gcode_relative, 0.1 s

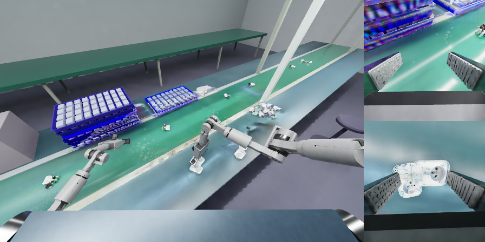R 454 -103 49, -1 4 -100, 75 -66 -3, 81. L 608 432 83, 75 -2 -66, 0 -100 3, 81. Base. Camera 56 0 815, 71 0 -70, 0 -100 -1

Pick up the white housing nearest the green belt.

T1 G91 G1 X0.0 Y0.0 Z0.0 A0.0 B0.0 C0.0 S41.5
T2 G91 G1 X0.0 Y0.0 Z0.0 A0.0 B0.0 C0.0 S42.2
